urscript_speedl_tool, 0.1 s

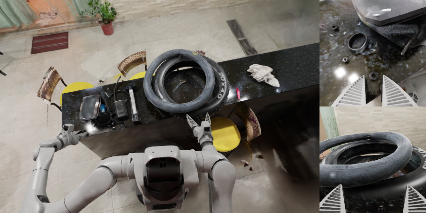R 238 1083 493, -7 39 92, 100 0 8, 119. L -538 1210 420, 14 83 54, 97 0 -25, 32. Camera 1231, 0 89 46, 100 1 0

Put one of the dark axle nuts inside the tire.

speedl(in_tool([0.000, 0.000, 0.000, 0.00, 0.00, 0.00]), a=5) # right
rq_move(3) # right
speedl(in_tool([0.018, 0.001, 0.006, 0.00, 0.00, 0.00]), a=5) # left
rq_move(183) # left
